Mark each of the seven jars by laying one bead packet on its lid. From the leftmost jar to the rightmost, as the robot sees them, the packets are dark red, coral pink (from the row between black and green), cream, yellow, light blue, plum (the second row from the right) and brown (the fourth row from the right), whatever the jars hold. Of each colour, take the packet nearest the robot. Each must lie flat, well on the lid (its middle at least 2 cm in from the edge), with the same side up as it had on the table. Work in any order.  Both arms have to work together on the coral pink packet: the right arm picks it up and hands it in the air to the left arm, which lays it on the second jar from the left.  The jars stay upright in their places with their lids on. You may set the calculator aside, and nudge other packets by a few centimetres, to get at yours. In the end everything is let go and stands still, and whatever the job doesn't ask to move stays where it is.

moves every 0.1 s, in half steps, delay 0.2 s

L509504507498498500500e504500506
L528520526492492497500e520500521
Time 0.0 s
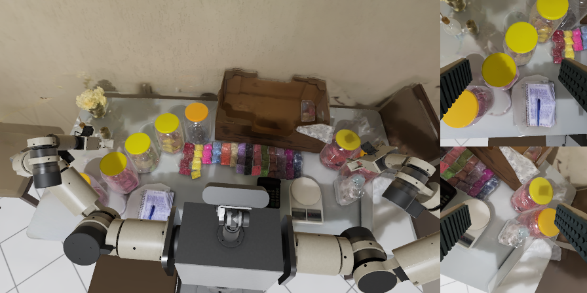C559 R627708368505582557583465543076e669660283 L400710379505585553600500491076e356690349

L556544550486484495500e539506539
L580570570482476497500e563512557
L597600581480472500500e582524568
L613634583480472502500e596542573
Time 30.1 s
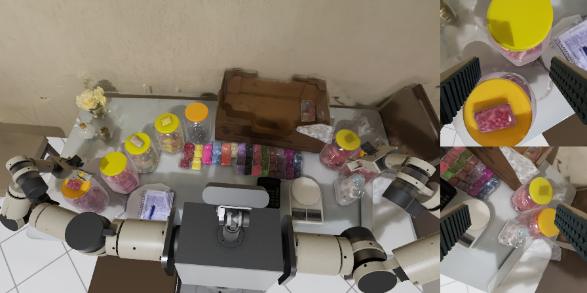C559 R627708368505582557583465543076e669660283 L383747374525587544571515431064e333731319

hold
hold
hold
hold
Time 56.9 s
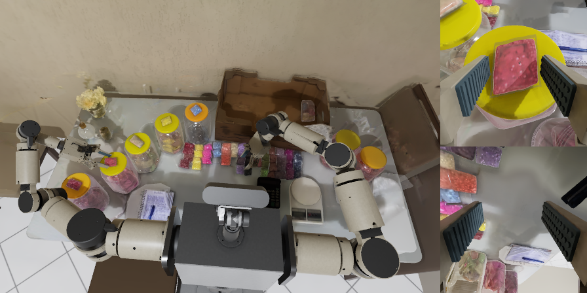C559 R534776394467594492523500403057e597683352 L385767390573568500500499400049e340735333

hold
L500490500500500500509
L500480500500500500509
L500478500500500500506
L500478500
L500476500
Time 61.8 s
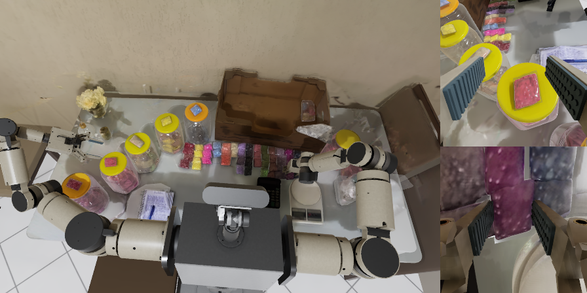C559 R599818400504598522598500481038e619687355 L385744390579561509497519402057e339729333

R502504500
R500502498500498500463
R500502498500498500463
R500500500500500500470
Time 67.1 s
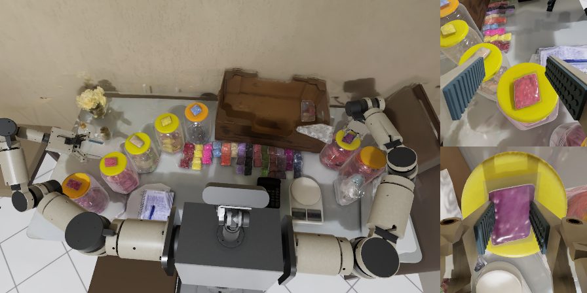C559 R660769425513597518583499444039e646684348 L385744390579561509497519402057e339729333

hold
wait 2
R500490500500500500508
R500480500500500500508
R500478500500498500506
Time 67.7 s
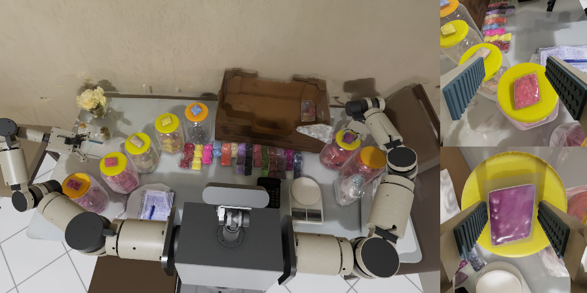C559 R660768425513598518583499444052e645684348 L385744390579561509497519402057e339729333

R500478500
R500478502e482488499
R500476502e480488502
R500486500
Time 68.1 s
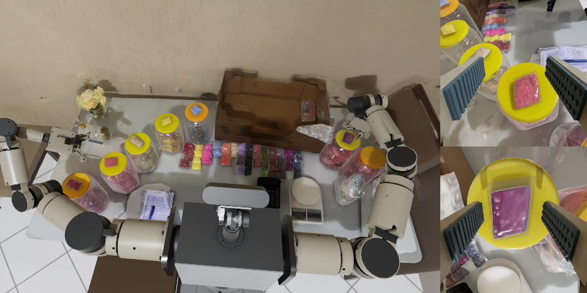C559 R660764425513598518583499444057e644683348 L385744390579561509497519402057e339729333

hold
hold
hold
R490496501e500492496
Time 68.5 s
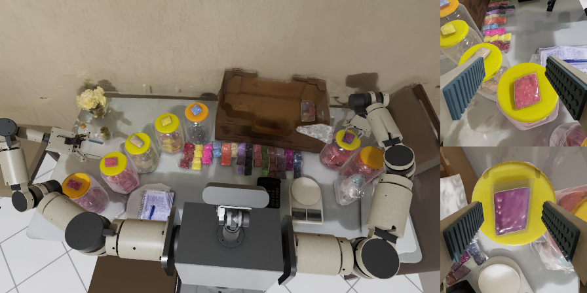C559 R660761425513598518583499444057e642681348 L385744390579561509497519402057e339729333

R464488499502502498500e491478491
R441484491504504496500e482462481
R438486479502506494500e478458478
R450490472499506492500e480466481
R470496480500504494500e487478487
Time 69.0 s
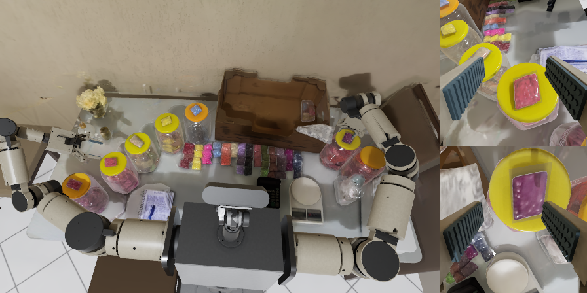C559 R651759423516597519581498442057e640677346 L385744390579561509497519402057e339729333

R491498493e496492494
hold
hold
hold
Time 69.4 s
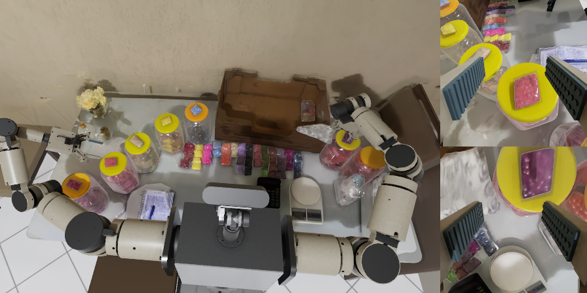C559 R646758420519596518580495440057e636673344 L385744390579561509497519402057e339729333

hold
R472522504500494500500e491506509
R397582512498482498500e458524531
R311648499494470498500e422550554
R252690455488462505500e400566558
R235696400483460513500e395572548
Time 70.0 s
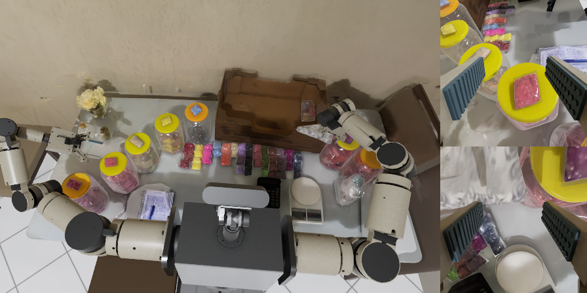C559 R629771422518597519585495448057e631676348 L385744390579561509497519402057e339729333

R275660369481466518500e410564531
R361596397485478511500e445540514
R453534458494492502500e478516506
R493504492
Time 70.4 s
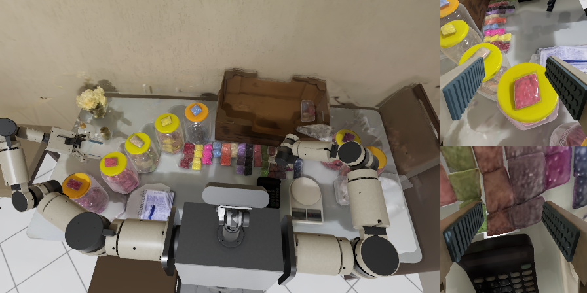C559 R578808402504599511596499472057e612689357 L385744390579561509497519402057e339729333

R500500500
hold
hold
R498510500500500500479
R498520500500500502479
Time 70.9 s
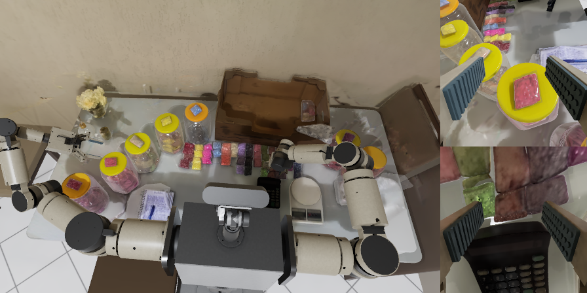C559 R575810399503599510597500474057e609691357 L385744390579561509497519402057e339729333

R498522500500502502485
R498522500
R498522500
R500522500
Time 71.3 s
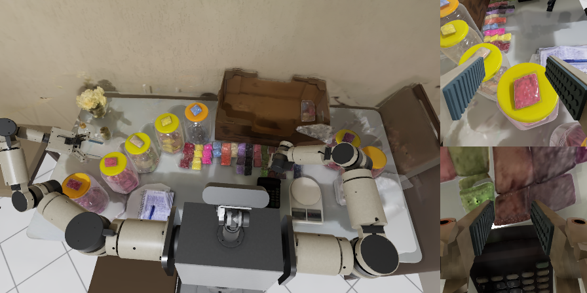C559 R574814399502599510596500473036e609693358 L385744390579561509497519402057e339729333

R500514498
R500508498
R500510500
R500508500
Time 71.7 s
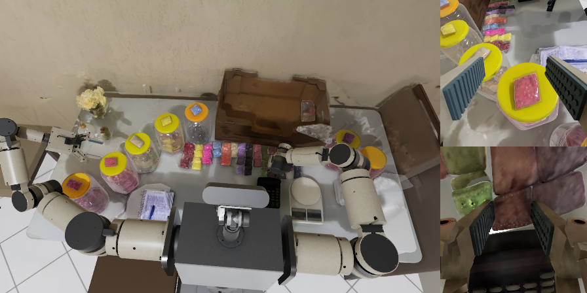C559 R574818399502599510596500473036e608696359 L385744390579561509497519402057e339729333

R500506500
R500504500
R500504500
R500502500500500500464
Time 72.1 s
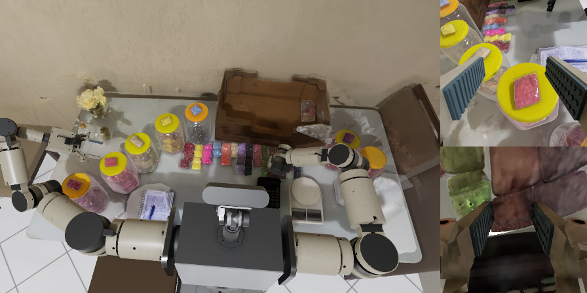C559 R574819399502599510596500473036e608697359 L385744390579561509497519402057e339729333

R500502500500500500464
R500502498500500500472
R500500498500500500474
R500500500498500498474
